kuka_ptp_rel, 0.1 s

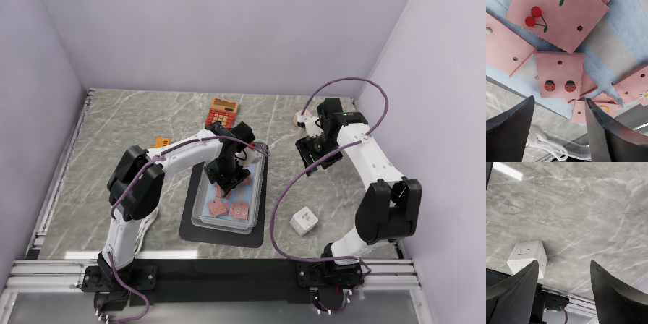R joints 5 89 76 -64 -6 -20, 293 -275 150, 22 11 -97, 43 -90 0, 56. L joints -47 118 96 -62 2 7, 260 22 85, 4 -11 -99, -81 -59 4, 56. Camera -185 21 933, 53 -7 -84, -4 -100 7

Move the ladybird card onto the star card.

R: GRIP(56.3)
L: PTP_REL {A1 -0.02, A2 -0.04, A3 -0.06, A4 0.09, A5 0.00, A6 -0.02}
L: GRIP(55.9)
